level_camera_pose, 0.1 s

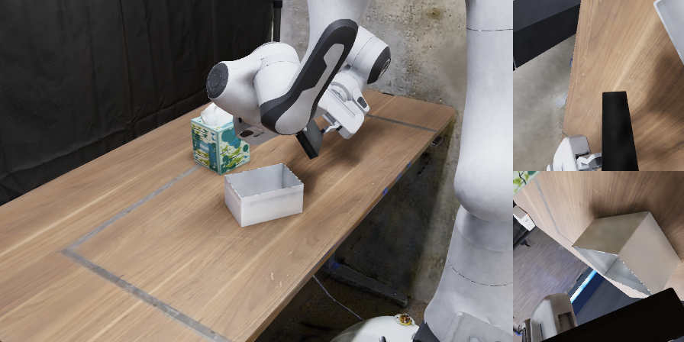R 145 537 1209, -60 24 -76, 71 59 -38, 67. L 96 508 1084, 61 60 52, -79 56 27, 0. Camera 701, 0 50 87, 100 0 0
R536634552440524424571559462067 L524627521561560552421556527000

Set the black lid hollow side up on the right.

R541635555433512426559569458068 L527627527566559546425556535000
